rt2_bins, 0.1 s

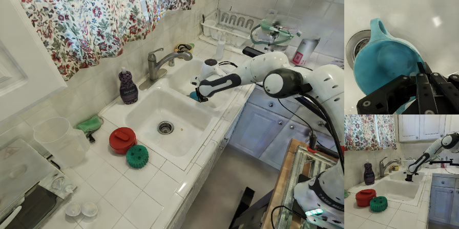R 677 -366 -125, 10 -7 -99, -85 50 -12, 3. Camera 344 476 766, 36 -54 -76, -83 -56 0

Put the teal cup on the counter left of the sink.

0 128 128 127 128 128 128 255
